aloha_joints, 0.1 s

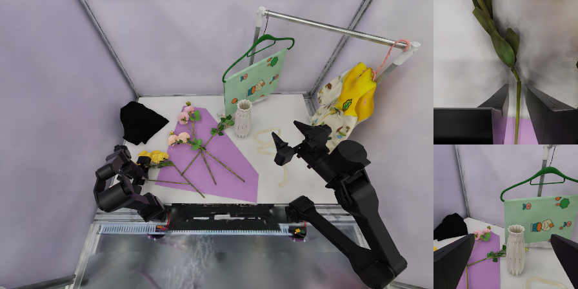R joints 29 32 56 -31 -1 0, 204 -191 391, 86 49 -11, 50 -87 -1, 86. L joints 34 84 37 -47 3 -51, 160 402 14, -3 -8 -100, 100 -9 -2, 16. Camera -110 13 855, 49 3 -87, 1 -100 -3
[0.595, 1.464, 0.648, -0.822, 0.050, -0.883, 0.19, 0.501, 0.555, 0.980, -0.536, -0.021, 0.007, 1.00]

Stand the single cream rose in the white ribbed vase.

[0.589, 1.464, 0.648, -0.821, 0.048, -0.884, 0.18, 0.503, 0.567, 0.989, -0.548, -0.019, 0.008, 1.00]
